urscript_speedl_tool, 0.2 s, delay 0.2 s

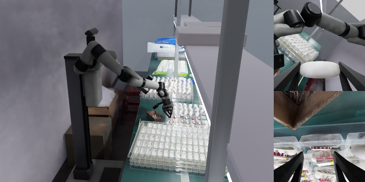R 247 817 1718, 28 96 -9, 27 1 96, 45. L 66 653 1860, 20 -24 -95, -75 -66 1, 58. Camera 859, 0 34 94, 100 0 0

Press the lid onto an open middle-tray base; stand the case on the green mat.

speedl(in_tool([-0.008, -0.002, 0.023, 0.00, 0.00, 0.00]), a=5) # right
rq_move(124) # right
speedl(in_tool([0.000, 0.000, 0.000, 0.00, 0.00, 0.00]), a=5) # left
rq_move(105) # left
